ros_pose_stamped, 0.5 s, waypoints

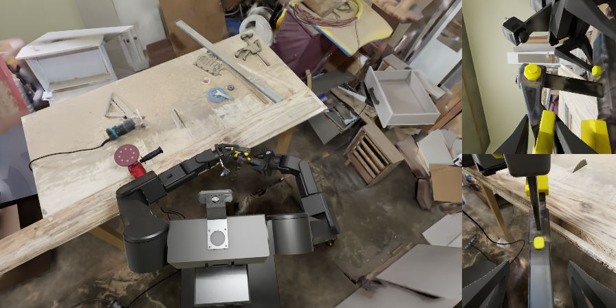R 421 -162 75, 35 84 -42, 92 -39 1, 62. L 449 -83 162, 34 -94 -1, 0 1 -100, 24. Camera -172 -40 1214, 49 -1 -87, -7 -100 -2
right_pose: {position: {x: 0.4209, y: -0.1618, z: 0.0748}, orientation: {x: -0.700, y: -0.469, z: -0.449, w: 0.296}}
right_gripper: {position: 0.0617}
left_pose: {position: {x: 0.4493, y: -0.0827, z: 0.1623}, orientation: {x: -0.123, y: 0.699, z: -0.694, w: 0.122}}
left_gripper: {position: 0.0243}

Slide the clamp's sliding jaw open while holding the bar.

right_pose: {position: {x: 0.4252, y: -0.1540, z: 0.0702}, orientation: {x: -0.700, y: -0.469, z: -0.450, w: 0.295}}
right_gripper: {position: 0.0182}
left_pose: {position: {x: 0.4491, y: -0.0828, z: 0.1621}, orientation: {x: -0.123, y: 0.698, z: -0.694, w: 0.125}}
left_gripper: {position: 0.0000}
